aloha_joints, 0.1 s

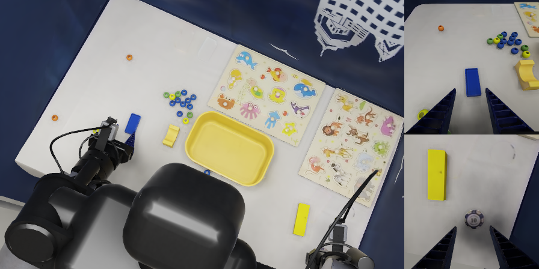R joints 28 -30 -17 -132 -41 84 -105, 174 -367 48, 27 7 -96, 26 -97 0, 57. L joints 39 18 -8 -125 2 22 77, 273 281 47, 82 1 -57, 1 -100 0, 52. Camera 36 -67 1397, 23 10 -97, 40 -92 0
[0.689, 0.316, -0.134, -2.184, 0.033, 0.390, 1.346, 0.50, 0.489, -0.524, -0.297, -2.307, -0.722, 1.469, -1.833, 0.55]

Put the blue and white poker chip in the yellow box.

[0.694, 0.324, -0.146, -2.176, -0.006, 0.381, 1.299, 0.49, 0.488, -0.526, -0.290, -2.285, -0.721, 1.466, -1.841, 0.54]
